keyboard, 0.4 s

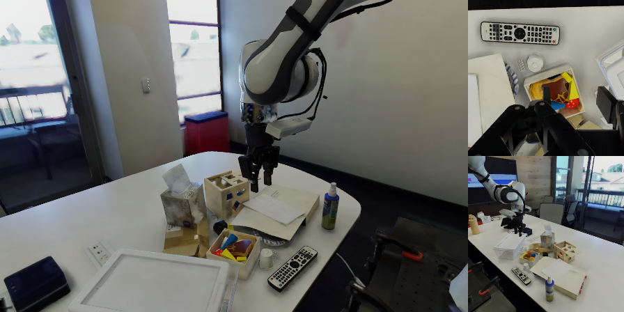R 63 322 600, 4 99 -10, -69 -5 -72, 52. Camera 629, -1 37 93, 100 3 0

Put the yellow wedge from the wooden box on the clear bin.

> a23 f40 w4 i2 e1 x8
